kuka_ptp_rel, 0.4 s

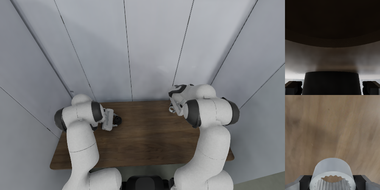R joints -5 26 -2 -119 35 135 88, 568 -261 113, -3 40 -92, -97 -23 -7, 50. L joints 14 46 2 -112 -69 108 22, 524 236 20, 3 -90 -44, 100 4 -1, 76. Camera -89 35 1067, 65 -3 -76, -4 -100 1

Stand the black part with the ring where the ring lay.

R: PTP_REL {A1 0.00, A2 -0.02, A3 0.00, A4 -0.07, A5 0.00, A6 0.00, A7 0.00}
R: GRIP(38.9)
L: PTP_REL {A1 0.08, A2 -0.13, A3 -0.36, A4 -0.25, A5 -0.07, A6 0.31, A7 0.00}
L: GRIP(78.0)
